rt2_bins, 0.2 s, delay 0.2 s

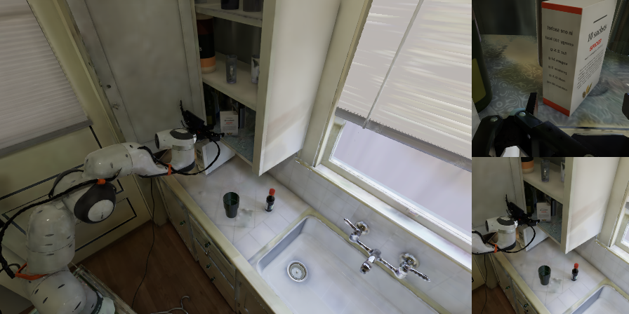R 869 -43 411, 92 -29 -27, -30 -95 0, 88. Camera 97 -627 1074, 64 39 -66, 52 -85 0

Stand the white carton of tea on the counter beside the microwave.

0 142 124 128 128 128 128 1
